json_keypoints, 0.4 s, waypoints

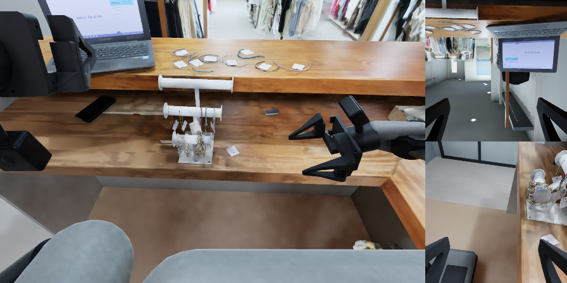R 360 -124 160, -4 94 -34, 99 7 8, 89. L 320 258 382, 93 1 -37, -1 100 -1, 89. Base. Camera 66 61 491, 70 0 -71, 0 -100 0
{"right": {"points": [363.9, -236.9, 200.3, 305.3, -127.8, 155.2, 413.7, -120.4, 164.0]}, "left": {"points": [208.6, 256.9, 427.0, 319.5, 312.1, 381.9, 320.5, 203.1, 382.6]}, "base": [0.0, 0.0, 0.000]}

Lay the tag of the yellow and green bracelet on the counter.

{"right": {"points": [363.9, -236.8, 200.3, 305.2, -127.7, 155.3, 413.5, -120.3, 164.1]}, "base": [19.1, 3.6, 0.000]}
